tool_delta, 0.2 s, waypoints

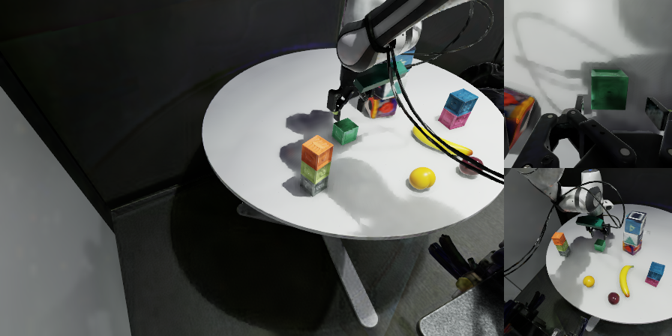R 240 561 741, 2 100 1, -91 2 -41, 79. Camera 657, -6 72 69, 100 9 0

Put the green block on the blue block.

R495500512497499498501
